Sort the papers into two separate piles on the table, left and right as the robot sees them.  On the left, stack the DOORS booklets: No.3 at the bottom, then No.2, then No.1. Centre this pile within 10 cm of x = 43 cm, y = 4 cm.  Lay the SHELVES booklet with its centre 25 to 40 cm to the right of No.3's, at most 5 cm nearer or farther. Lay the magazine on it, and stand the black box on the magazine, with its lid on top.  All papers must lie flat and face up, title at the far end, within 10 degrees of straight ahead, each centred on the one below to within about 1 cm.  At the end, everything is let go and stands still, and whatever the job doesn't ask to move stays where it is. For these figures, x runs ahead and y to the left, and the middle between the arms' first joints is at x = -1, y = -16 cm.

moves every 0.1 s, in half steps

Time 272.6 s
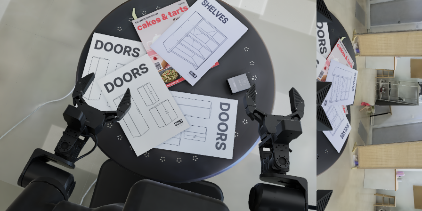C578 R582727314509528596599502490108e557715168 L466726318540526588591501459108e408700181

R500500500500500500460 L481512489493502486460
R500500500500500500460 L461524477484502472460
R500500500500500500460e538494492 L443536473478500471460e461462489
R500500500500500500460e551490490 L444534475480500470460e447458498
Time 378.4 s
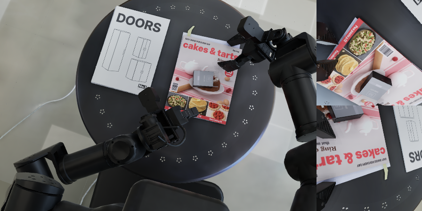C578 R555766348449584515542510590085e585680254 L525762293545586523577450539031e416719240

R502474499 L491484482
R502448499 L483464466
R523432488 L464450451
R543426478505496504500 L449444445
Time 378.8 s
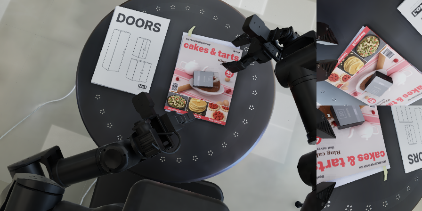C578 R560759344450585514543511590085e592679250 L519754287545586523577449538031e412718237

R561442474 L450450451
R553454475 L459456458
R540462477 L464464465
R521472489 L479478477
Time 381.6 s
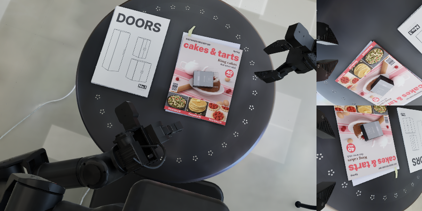C578 R580747333449584515542510590085e609673237 L511745279545586523577450539031e402714237

hold
hold
hold
hold
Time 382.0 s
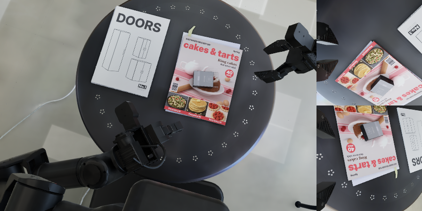C578 R580747333449584515542510590085e609673237 L511745279545586523577450539031e402714237

hold
hold
hold
hold
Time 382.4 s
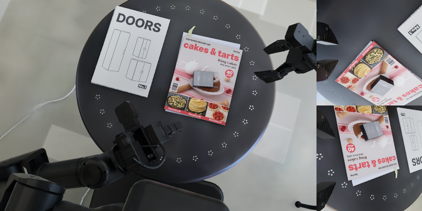C578 R580747333449584515542510590085e609673237 L511745279545586523577450539031e402714237

done
